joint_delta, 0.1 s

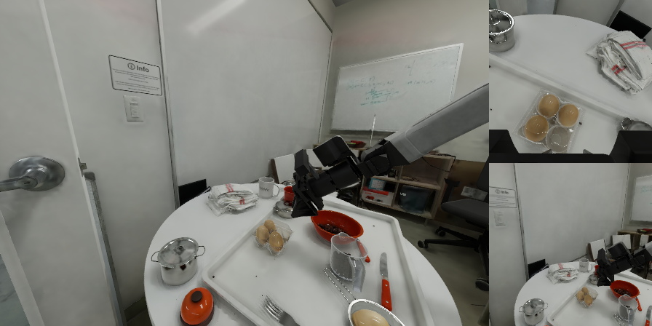R joints 10 133 89 5 -1 -20, 577 89 138, 77 16 -62, 39 -89 25, 36. Camera 411 535 400, 62 -74 -25, -76 -64 2

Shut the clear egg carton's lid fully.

R475522594398400575499
